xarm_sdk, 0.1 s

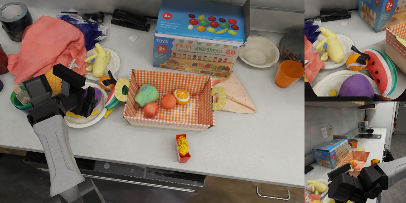R 557 262 48, 80 -35 -49, -41 -91 -2, 55. Camera 156 -1 769, 50 6 -86, 13 -99 0
arm.set_servo_cartesian([557.1, 261.7, 48.0, -177.8, -60.3, -26.3])
arm.set_gripper_position(635)

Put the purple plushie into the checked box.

arm.set_servo_cartesian([551.1, 257.0, 134.2, -161.4, -63.5, -40.8])
arm.set_gripper_position(478)
